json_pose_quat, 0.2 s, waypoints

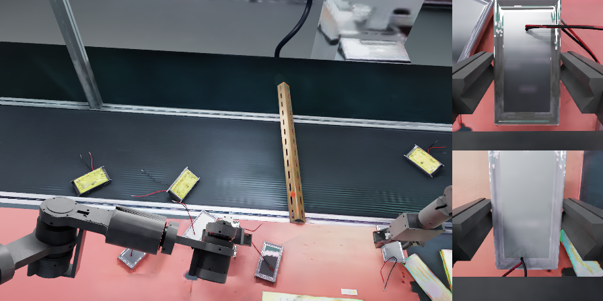R 466 -476 45, 18 -1 -98, 1 -100 1, 58. L 447 -11 49, 40 -3 -92, -5 -100 1, 58. Camera -18 -23 998, 64 3 -77, 7 -100 2
{"right": {"position": [0.466, -0.476, 0.045], "rotation": [0.004, 0.996, 0.005, 0.089], "gripper": 0.058}, "left": {"position": [0.447, -0.011, 0.049], "rotation": [0.009, 0.978, -0.022, 0.205], "gripper": 0.058}}

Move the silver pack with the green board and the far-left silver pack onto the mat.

{"right": {"gripper": 0.045}, "left": {"rotation": [0.010, 0.978, -0.023, 0.206], "gripper": 0.045}}
